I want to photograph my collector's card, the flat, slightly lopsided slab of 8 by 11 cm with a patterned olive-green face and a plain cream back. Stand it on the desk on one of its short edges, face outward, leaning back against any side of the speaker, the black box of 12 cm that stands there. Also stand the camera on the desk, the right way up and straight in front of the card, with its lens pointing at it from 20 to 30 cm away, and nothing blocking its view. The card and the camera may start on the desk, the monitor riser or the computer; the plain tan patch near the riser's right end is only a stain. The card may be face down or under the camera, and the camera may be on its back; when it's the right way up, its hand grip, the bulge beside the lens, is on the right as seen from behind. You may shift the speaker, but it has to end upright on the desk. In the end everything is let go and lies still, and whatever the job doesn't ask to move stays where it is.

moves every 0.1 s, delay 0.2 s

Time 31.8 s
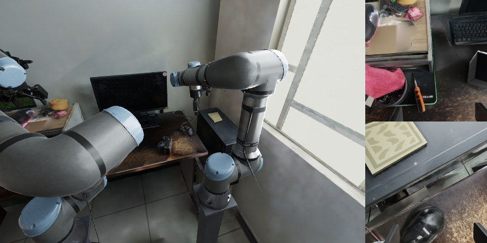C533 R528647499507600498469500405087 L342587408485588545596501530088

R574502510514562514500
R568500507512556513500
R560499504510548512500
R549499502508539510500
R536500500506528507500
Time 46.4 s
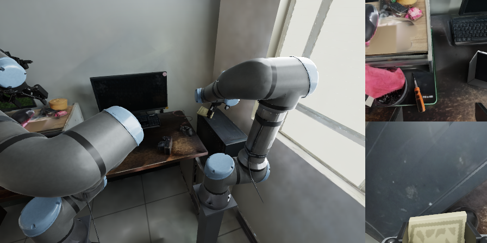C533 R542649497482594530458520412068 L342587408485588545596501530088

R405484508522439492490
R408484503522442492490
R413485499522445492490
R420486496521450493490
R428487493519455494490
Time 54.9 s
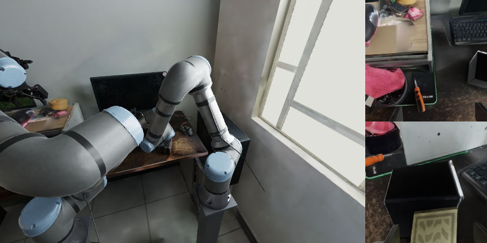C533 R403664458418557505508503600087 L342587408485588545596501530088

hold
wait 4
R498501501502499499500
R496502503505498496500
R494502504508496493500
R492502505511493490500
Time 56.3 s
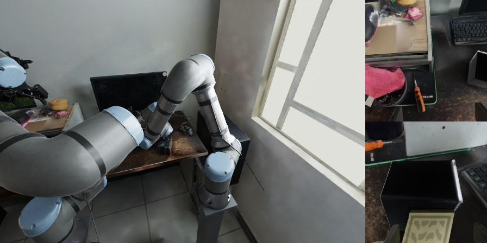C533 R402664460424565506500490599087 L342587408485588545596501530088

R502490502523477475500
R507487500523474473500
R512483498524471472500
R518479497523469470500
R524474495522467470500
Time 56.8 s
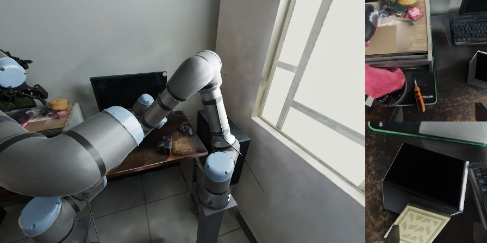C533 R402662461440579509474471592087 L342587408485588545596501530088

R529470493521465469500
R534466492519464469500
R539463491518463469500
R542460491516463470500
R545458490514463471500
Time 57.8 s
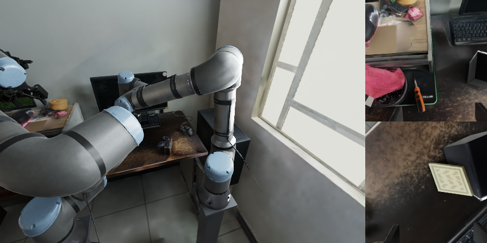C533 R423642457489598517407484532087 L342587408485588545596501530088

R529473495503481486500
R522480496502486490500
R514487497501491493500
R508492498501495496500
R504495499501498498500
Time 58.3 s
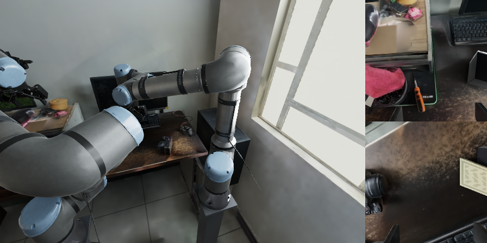C533 R431635455500598520401498513087 L342587408485588545596501530088

R502497499
R501498500
hold
hold
hold
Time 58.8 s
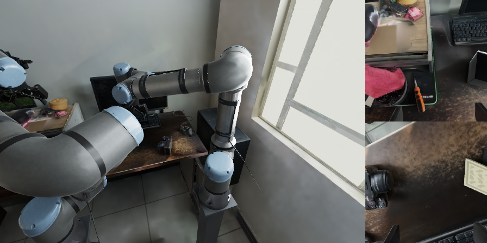C533 R433633455502598521400500509087 L342587408485588545596501530088

hold
hold
hold
hold
hold
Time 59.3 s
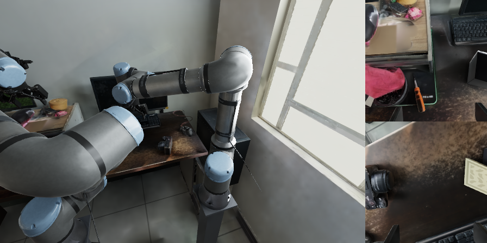C533 R433633455502598521400500510087 L342587408485588545596501530088

hold
hold
hold
hold
hold
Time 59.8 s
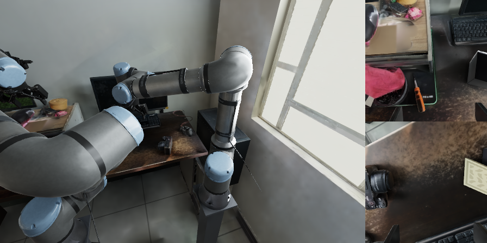C533 R433633455502598521400500510087 L342587408485588545596501530088

hold
hold
hold
hold
hold
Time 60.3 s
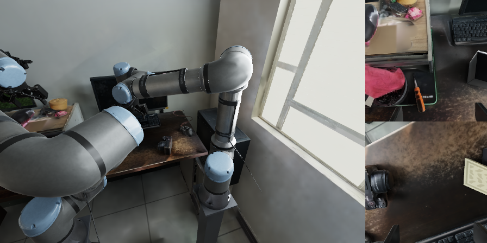C533 R433633455502598521400500510087 L342587408485588545596501530088

done
